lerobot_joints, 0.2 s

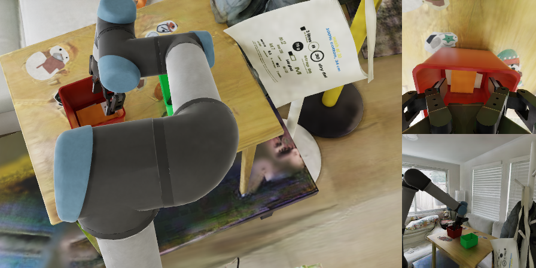R joints -186 -70 107 -117 -75 67, 535 144 614, -13 28 -95, -96 -28 5, 62. Camera -111 68 1744, 40 -10 -91, -25 -97 0
{"j1.pos": -186.0, "j2.pos": -70.3, "j3.pos": 107.1, "j4.pos": -117.4, "j5.pos": -74.7, "j6.pos": 66.8, "grip.pos": 73}

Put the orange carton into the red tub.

{"j1.pos": -186.1, "j2.pos": -74.8, "j3.pos": 103.0, "j4.pos": -109.1, "j5.pos": -74.5, "j6.pos": 66.6, "grip.pos": 100}
